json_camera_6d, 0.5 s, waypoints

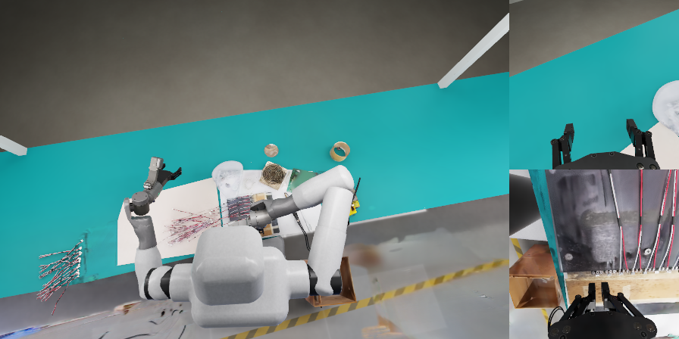R 23 271 1193, 0 34 94, -19 -92 33, 9. L -385 -8 1161, 19 -55 81, 97 23 -8, 72. Camera 1254, -1 -34 -94
{"right": {"position": [0.023, 0.271, 1.193], "rotation": [-0.983, 0.175, -0.060, -0.185, -0.924, 0.333], "gripper": 0.009}, "left": {"position": [-0.385, -0.008, 1.161], "rotation": [0.139, -0.802, -0.580, 0.971, 0.226, -0.079], "gripper": 0.072}}

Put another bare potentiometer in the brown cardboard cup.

{"right": {"position": [0.024, 0.272, 1.197], "rotation": [-0.982, 0.180, -0.058, -0.189, -0.925, 0.331], "gripper": 0.009}, "left": {"position": [-0.385, -0.008, 1.161], "rotation": [0.139, -0.802, -0.580, 0.971, 0.226, -0.079], "gripper": 0.072}}
